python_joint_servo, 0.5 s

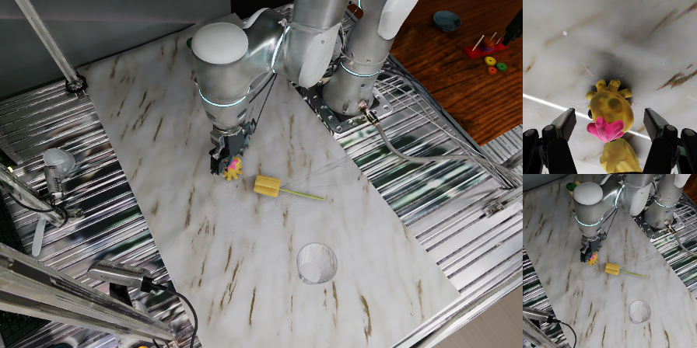R joints 13 -21 9 136 -7 67 95, 448 68 49, 1 0 -100, -92 -38 -1, 76. Camera 613 510 896, -24 -39 -89, -88 47 3
arm.servo_j([0.218, -0.360, 0.155, 2.374, -0.128, 1.163, 1.650])
arm.gripper.move(0.076)

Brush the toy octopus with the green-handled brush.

arm.servo_j([0.213, -0.323, 0.165, 2.371, -0.114, 1.125, 1.640])
